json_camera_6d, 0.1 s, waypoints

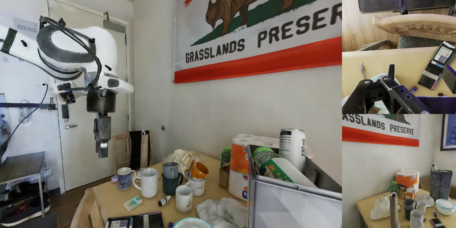R -195 109 384, 2 100 -7, -54 7 84, 69. Camera 517, 1 -99 -12
{"arm": {"position": [-0.195, 0.109, 0.384], "rotation": [-0.842, -0.021, -0.539, -0.539, 0.071, 0.839], "gripper": 0.069}}

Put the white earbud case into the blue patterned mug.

{"arm": {"position": [-0.210, 0.131, 0.428], "rotation": [-0.846, -0.017, -0.532, -0.532, 0.062, 0.844], "gripper": 0.070}}
